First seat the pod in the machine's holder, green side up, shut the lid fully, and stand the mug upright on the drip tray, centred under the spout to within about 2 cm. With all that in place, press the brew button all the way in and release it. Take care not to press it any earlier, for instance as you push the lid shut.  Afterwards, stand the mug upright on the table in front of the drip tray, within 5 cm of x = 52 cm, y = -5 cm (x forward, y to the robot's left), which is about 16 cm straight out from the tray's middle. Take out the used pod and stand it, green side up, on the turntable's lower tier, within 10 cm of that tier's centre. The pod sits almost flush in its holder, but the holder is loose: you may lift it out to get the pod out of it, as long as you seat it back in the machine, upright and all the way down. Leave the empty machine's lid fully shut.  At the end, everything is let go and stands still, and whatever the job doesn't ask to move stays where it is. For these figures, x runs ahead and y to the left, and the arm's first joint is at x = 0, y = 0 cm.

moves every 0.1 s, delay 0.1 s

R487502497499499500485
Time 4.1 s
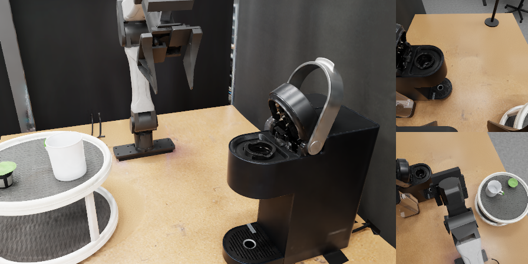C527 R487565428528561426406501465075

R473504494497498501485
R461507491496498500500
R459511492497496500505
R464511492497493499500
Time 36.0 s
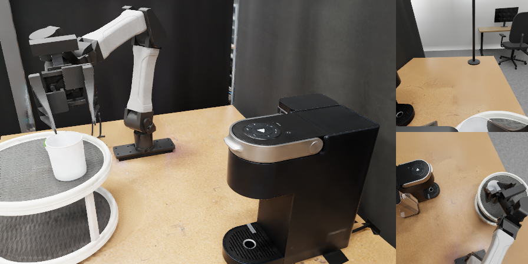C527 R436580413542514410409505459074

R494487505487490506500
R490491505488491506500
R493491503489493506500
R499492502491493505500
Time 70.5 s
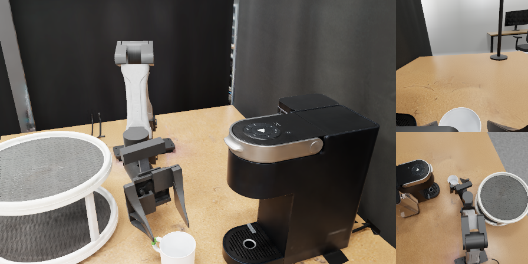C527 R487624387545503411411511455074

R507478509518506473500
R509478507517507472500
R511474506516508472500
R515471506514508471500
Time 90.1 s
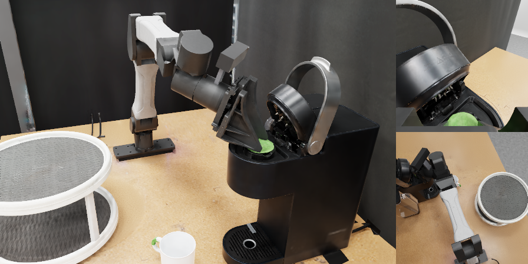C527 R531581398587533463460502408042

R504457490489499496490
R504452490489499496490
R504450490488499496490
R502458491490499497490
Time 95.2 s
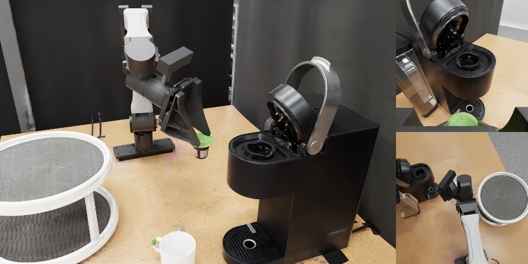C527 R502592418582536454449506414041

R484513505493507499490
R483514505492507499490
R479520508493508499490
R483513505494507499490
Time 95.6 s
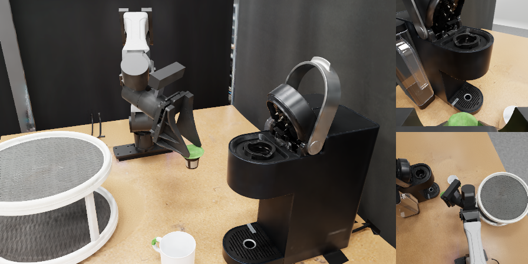C527 R497602423579535450445505417041

R484513504494507499490
R483514504493507499490
R479522509493508499490
R483515505494507500490
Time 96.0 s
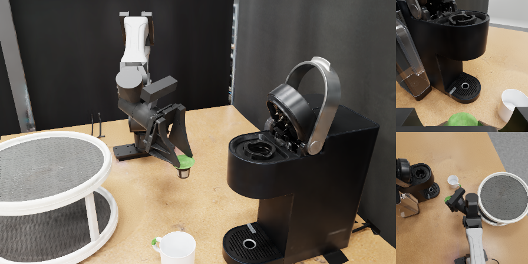C527 R492609426576535446440505420041

R484515505494507500490
R484514504493507500490
R480520507493508500490
R483516505494507500490
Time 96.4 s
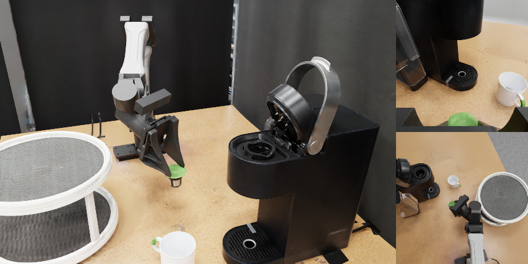C527 R487619431573535441436504424041

R486512502494505500490
R488506500492505500490
R488505500492504500490
R490505501494504500490
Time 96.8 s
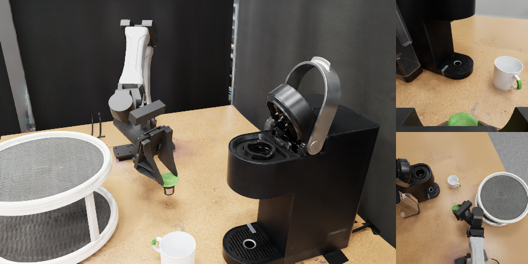C527 R483627434569535437432505427041

R491501500494503500490
R493499499494502500490
R494500499494502500490
R495500500495501500490
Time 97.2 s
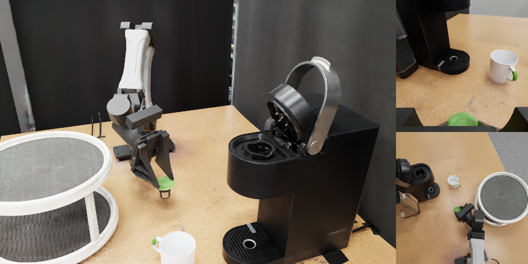C527 R481630435567535434429504430041

R496501501495501500490
R495501500496501500490
R497500500496500500490
R498498499496500500490
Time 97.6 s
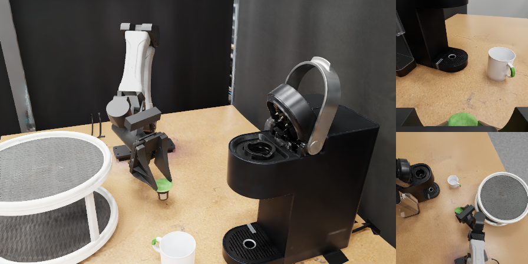C527 R479632436566534433428503431041

R499497499496499500490
R500498499497499500490
R499498499
R500498500
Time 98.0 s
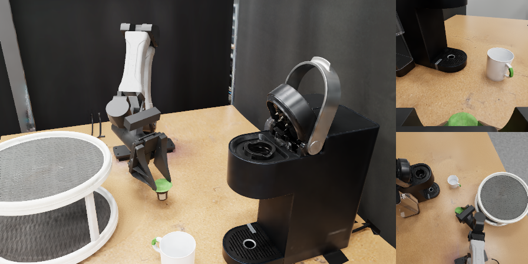C527 R479631435566533432428502431041

hold
hold
hold
R500498499
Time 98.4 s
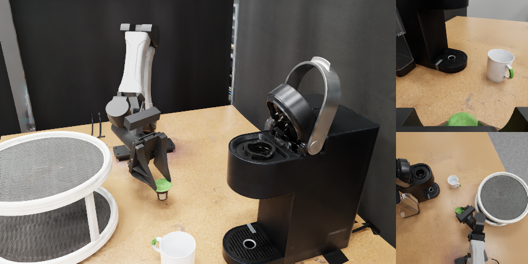C527 R479631435566532432428501431041

hold
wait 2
R499507500
R499513500
R500514500
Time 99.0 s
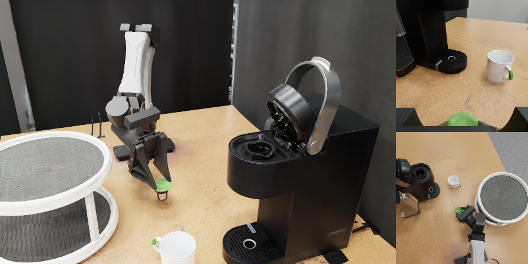C527 R479632435566532432428500430041

R500513500
R500508497
R500507497
R500508498
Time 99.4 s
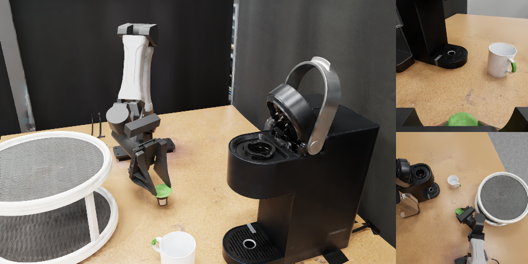C527 R479637436566533432428502431041

R500507498
R500504498
R500505498
R500506498
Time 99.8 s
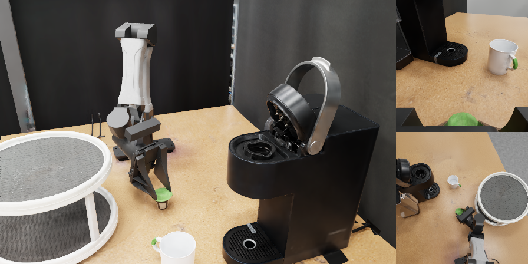C527 R479639436566532432428501431041

R500506499
R500504500
hold
hold
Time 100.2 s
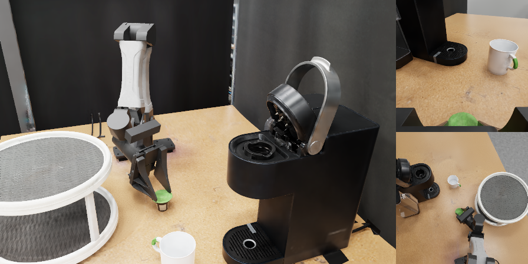C527 R479640435566532432428500430041

hold
R500502500
hold
hold
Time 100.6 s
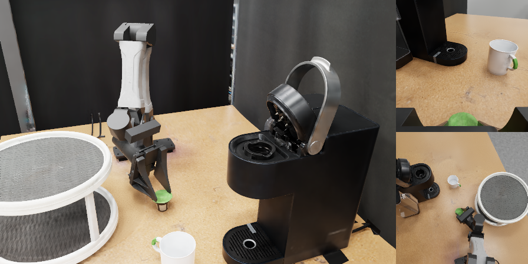C527 R479640435566531432428500430041

hold
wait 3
R500501501501500500529
R500501501501500500529
R500502501501500500522
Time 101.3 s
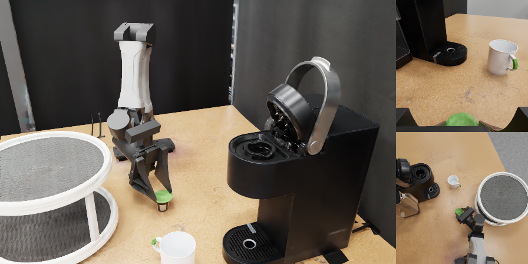C527 R479640435566531432428500430058

hold
hold
hold
hold
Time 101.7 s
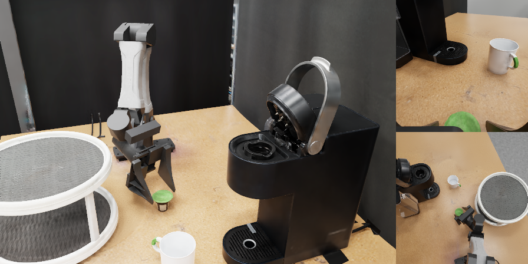C527 R479641435566532432428501430070

R500498499505497505500
R500497498509495511500
R500494496512492516500
R500496499514491519500
R499506507519491520500
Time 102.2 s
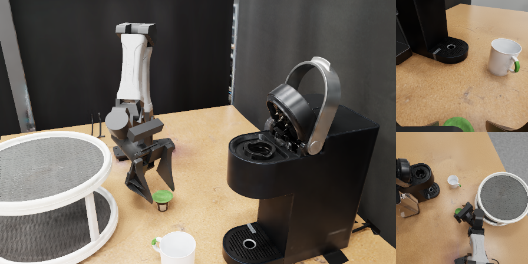C527 R479638432566541437432498427070

R498513514522492521500
R497515516522492521500
R496514515522492522500
R494512514520492523500
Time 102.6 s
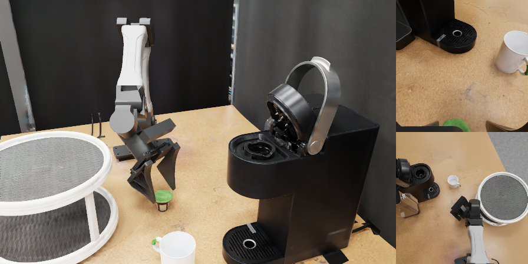C527 R480637432562562452440498420070

R494509512518492524500
R491507513517491524500
R489507515516492524500
R486507515515492525500
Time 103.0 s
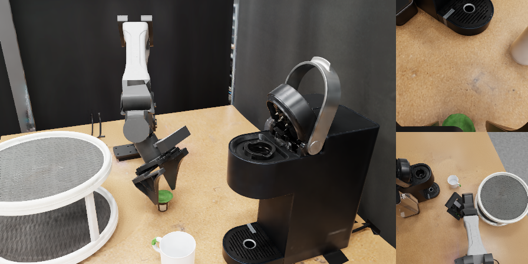C527 R479639434550581469448500414070

R485505515514491525500
R485503512513491525500
R484501510511491525500
R485499508510491526500
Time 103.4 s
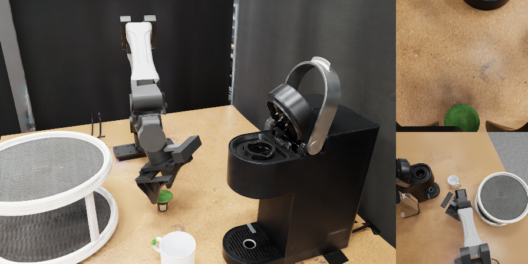C527 R477641437532594486457501410070

R485498506510491526500
R486496503509491526500
R486495501508491526500
R489495499507491526500
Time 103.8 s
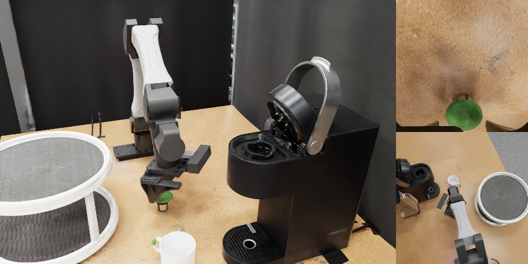C527 R474641439510600498466501406070

R492495497507490526500
R494495495506491527500
R495495495505491527500
R494495495504491527500
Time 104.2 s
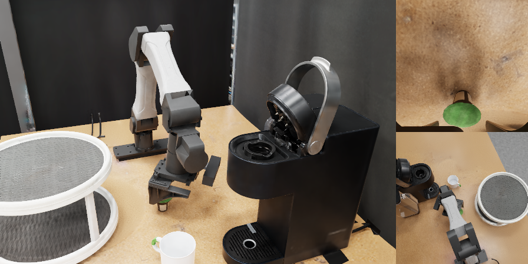C527 R473641438485599505477502403070

R495495496503492527500
R496496495502492527500
R497496494501492527500
R499498495500492526500
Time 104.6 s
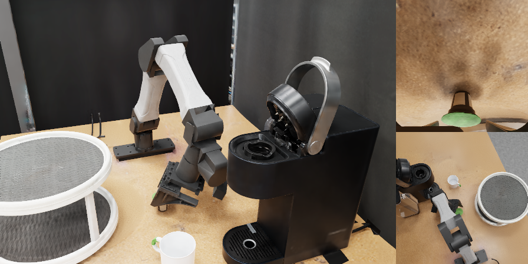C527 R473641437460591508487503401070

R500498495499493525500
R500497495498495520500
R502498496497497513500
R503498497497499507500
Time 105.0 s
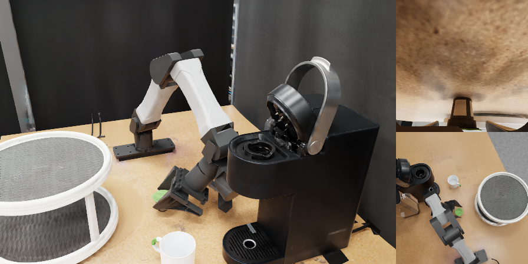C527 R474643437439579507494504400070

R506500498497499504500
R507502498497499503500
R507502498497499502500
R505501497
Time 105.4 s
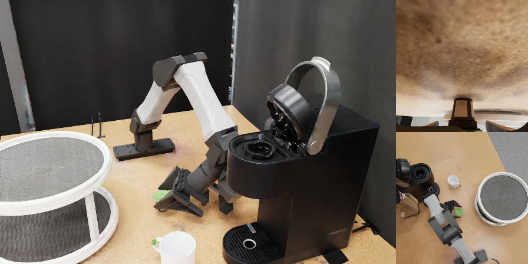C527 R474643437437577506495503400070

R504500496
R503500496
R503500496
R503500497
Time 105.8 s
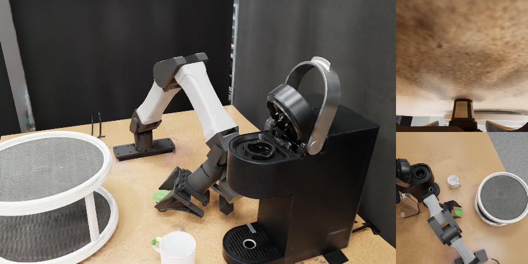C527 R474643437436577505495502400070

R503500498
R502501499
hold
hold
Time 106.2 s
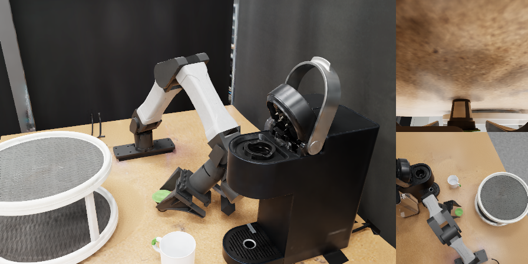C527 R475643437436577504495501400070

hold
R500500499500500500495
R500501500500500500495
R500501500500500500489
R500500500500500500489
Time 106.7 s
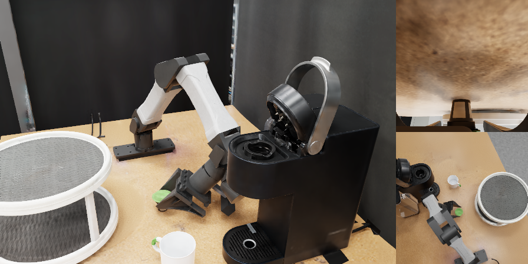C527 R475643436436576504495501400060

R500500500500500500489
R500500500500500500489
R500500500500500500489
R500500500500501500489
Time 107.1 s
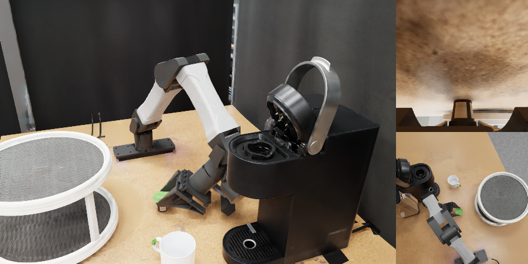C527 R475643437436576504495501400044

R500500500500501500495
R500500500500500499495
R500500500501500499495
R500500500501500499505
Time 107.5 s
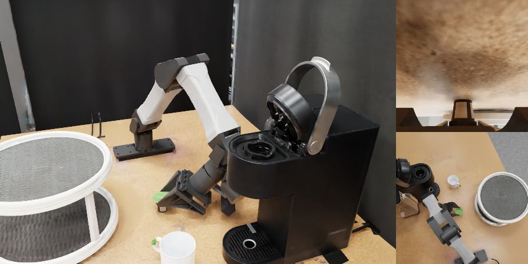C527 R475643436436576504495501400043

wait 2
R498494500
R496488499
R493481498
R489474497
R476471493499495499500
R465470489499489499500
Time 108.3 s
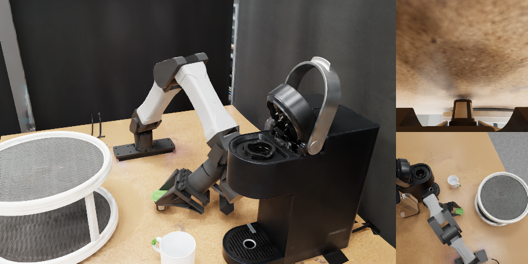C527 R474641436436576505496502400043

R460473488498485500500
R458479484498482501500
R459484480498480500500
R461487479497480500500
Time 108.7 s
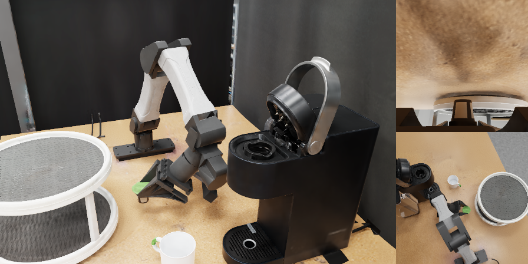C527 R461634434436577499507504400043

R460489477497484500500
R460491476496489501500
R471494479496493501500
R470496482497495501500
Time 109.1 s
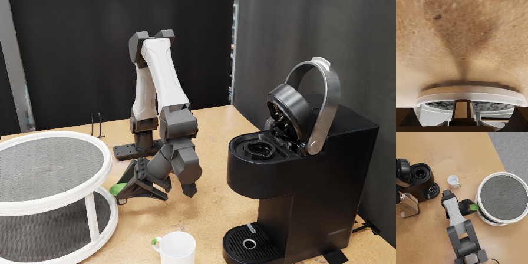C527 R449633430438578492518504402043

R470496485497495501500
R474495488497496501500
R475497490497497501500
R480498491498497501500
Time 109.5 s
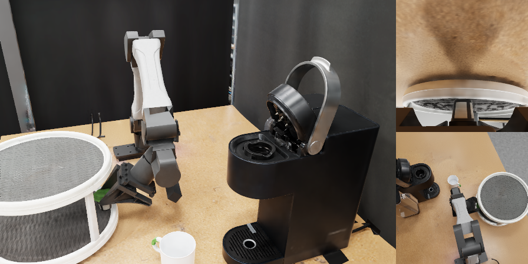C527 R439635426438578490520504402043

R484498493498497501500
R484498494498498501500
R486499496498498501500
R487499497
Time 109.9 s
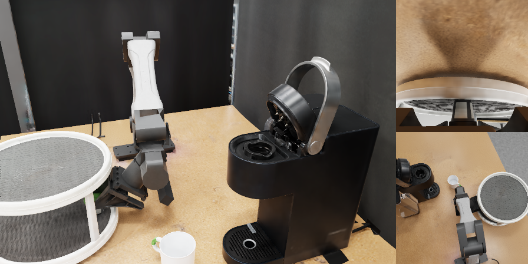C527 R436636424439578489521503402043

R488499498
R489498498
R491500499
R492503500
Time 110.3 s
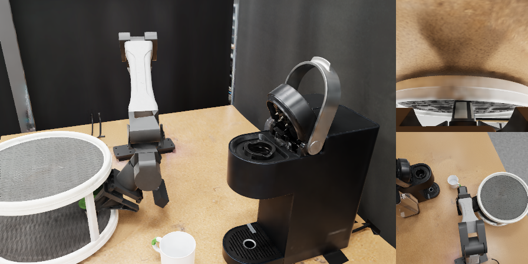C527 R433637422439578488522502403043

R493504501
R494503502
R495502503
R496502504
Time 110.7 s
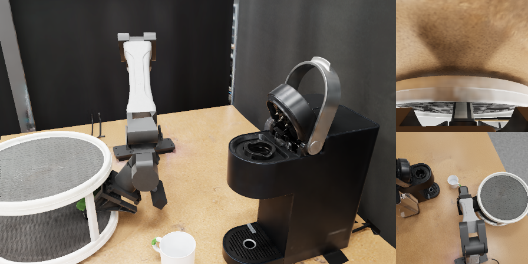C527 R432637422439578487523501403043

R496502504
R496502504
R497502504
R499502503
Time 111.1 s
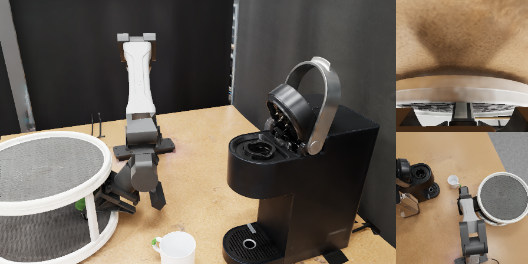C527 R431637422438577486523501403043

R501501503
R501501502
R501501502
R501501502
R501501502
R501501502
R501501502
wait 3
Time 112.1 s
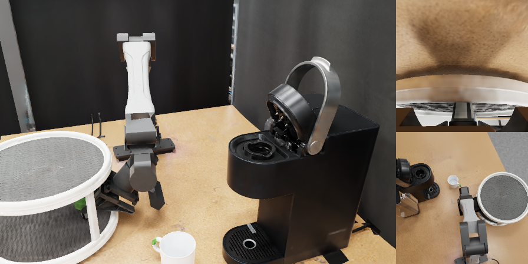C527 R431637422437577487523501403043

hold
R501501500500500500522
R501501500500500500522
R500499499499500501515
